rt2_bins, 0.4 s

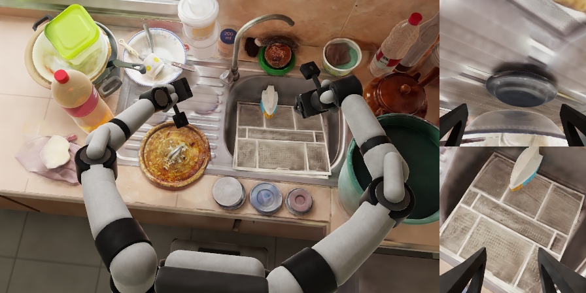R 518 -222 173, 23 29 -93, 45 -88 -16, 49. L 589 202 39, 44 16 -88, -46 89 -7, 89. Camera 3 -10 1225, 33 2 -94, 8 -100 0

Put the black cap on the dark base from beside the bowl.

0 128 128 128 128 128 128 113 138 141 111 127 128 132 0
